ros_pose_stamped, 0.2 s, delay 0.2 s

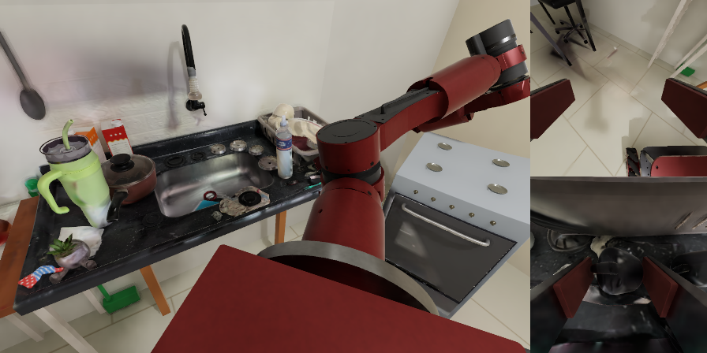R 128 -923 32, 48 -44 -76, -68 -73 -1, 49. L 470 417 -130, 76 -1 -65, 0 -100 2, 92. Base. Head -69 37. Camera 52 -54 606, 28 -75 -60, -93 -36 1
right_pose: {position: {x: 0.1276, y: -0.9229, z: 0.0321}, orientation: {x: 0.873, y: -0.346, z: 0.321, w: 0.122}}
right_gripper: {position: 0.0490}
left_pose: {position: {x: 0.4699, y: 0.4169, z: -0.1295}, orientation: {x: 0.909, y: 0.003, z: 0.417, w: 0.008}}
left_gripper: {position: 0.0918}
base: {forward: 0.0000, left: 0.0000, turn_left: 0.000}
head: {pan: -1.200, tilt: 0.650}

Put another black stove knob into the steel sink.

right_pose: {position: {x: 0.1212, y: -0.9132, z: 0.0446}, orientation: {x: 0.876, y: -0.340, z: 0.319, w: 0.122}}
right_gripper: {position: 0.0068}
left_pose: {position: {x: 0.4699, y: 0.4169, z: -0.1295}, orientation: {x: 0.908, y: 0.002, z: 0.418, w: 0.008}}
base: {forward: 0.0000, left: 0.0000, turn_left: 0.002}
head: {pan: -1.199, tilt: 0.647}
